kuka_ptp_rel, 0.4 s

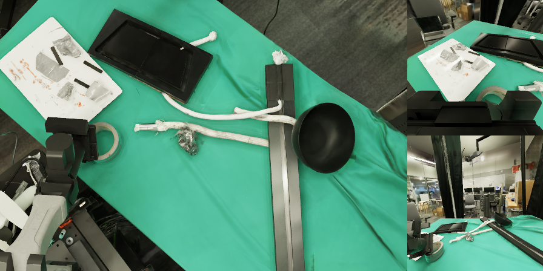R joints 50 84 33 11 0 0, 231 270 14, 51 59 -63, 76 -65 0, 50. Camera 344 -109 1370, 10 15 -98, 80 -60 -1

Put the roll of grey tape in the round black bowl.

PTP_REL {A1 -0.04, A2 -0.01, A3 -0.23, A4 0.36, A5 -0.07, A6 -0.41}
GRIP(6.1)
